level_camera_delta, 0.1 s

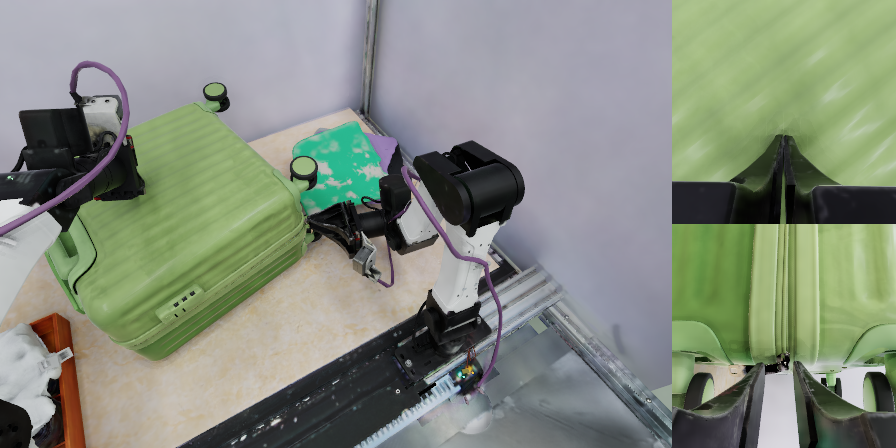R -46 632 474, -97 6 -22, -7 -100 3, 22. L -362 483 460, -7 57 82, 100 1 8, 0. Camera 753, 0 80 60, 100 0 0

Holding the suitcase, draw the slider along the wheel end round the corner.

R495498502503500501505 L505515491492500499500
